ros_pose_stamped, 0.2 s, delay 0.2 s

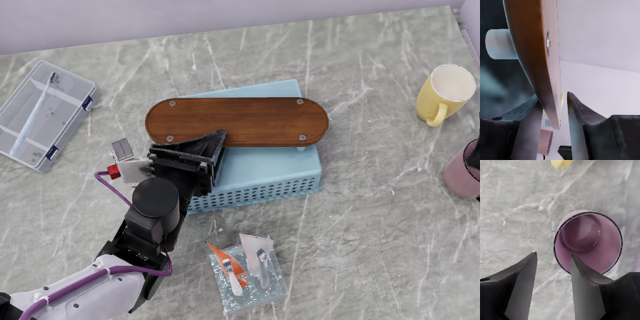R 338 -405 141, 55 10 -83, 17 -99 -1, 36. L 428 12 128, 91 -36 -21, 20 -5 98, 27. Camera 134 15 743, 38 -6 -92, -14 -99 0
right_pose: {position: {x: 0.3385, y: -0.4048, z: 0.1409}, orientation: {x: -0.953, y: -0.080, z: -0.292, w: 0.028}}
right_gripper: {position: 0.0358}
left_pose: {position: {x: 0.4276, y: 0.0123, z: 0.1280}, orientation: {x: 0.637, y: 0.446, z: 0.345, w: 0.526}}
left_gripper: {position: 0.0267}

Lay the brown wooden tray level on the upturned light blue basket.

right_pose: {position: {x: 0.3390, y: -0.4058, z: 0.0817}, orientation: {x: -0.950, y: -0.086, z: -0.298, w: 0.026}}
right_gripper: {position: 0.0365}
left_pose: {position: {x: 0.4250, y: 0.0123, z: 0.1094}, orientation: {x: 0.671, y: 0.455, z: 0.327, w: 0.486}}
left_gripper: {position: 0.0282}
